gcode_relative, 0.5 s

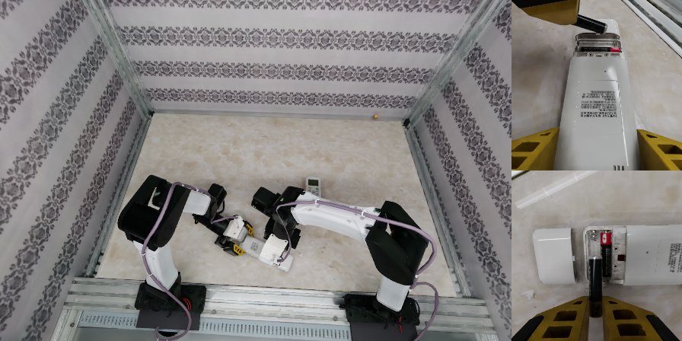R 160 -9 53, -16 6 -98, 38 92 -1, 9. L 172 95 12, -33 -78 -53, -92 38 0, 53. Camera -88 45 872, 53 3 -85, 5 -100 -1

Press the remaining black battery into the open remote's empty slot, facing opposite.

T1 G91 G1 X-6.3 Y2.1 Z-13.2 A-0.5 B-0.1 C-0.1 S0.0
T2 G91 G1 X0.5 Y0.0 Z0.0 A0.0 B-0.1 C0.0 S38.2
